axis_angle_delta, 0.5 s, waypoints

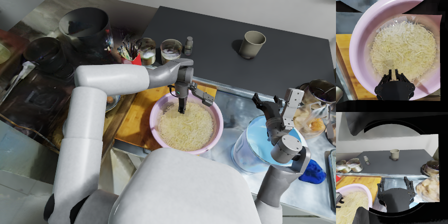R 575 -219 256, 95 16 -26, 17 -99 -1, 72. L 500 93 91, 0 -12 -99, -100 -5 1, 14. Camera 47 30 861, 47 15 -87, 32 -95 1

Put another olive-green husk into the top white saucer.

right gripper: 7.2
left position: -0.2 -0.7 -4.0; rotation: 0.08 -0.03 -1.00 0.5; gripper: 1.4
